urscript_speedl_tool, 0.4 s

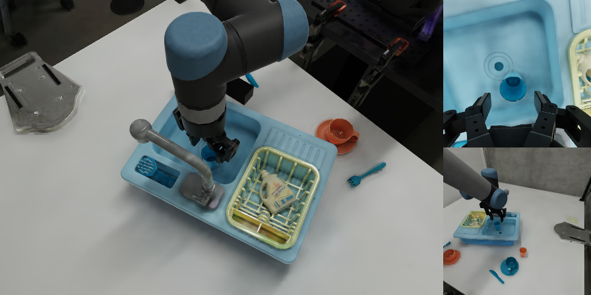R -39 559 278, 0 100 0, 79 0 -61, 57. Camera 685, -2 89 45, 100 2 0

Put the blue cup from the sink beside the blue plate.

speedl(in_tool([0.005, 0.000, 0.022, 0.00, 0.00, 0.00]), a=5)
rq_move(83)
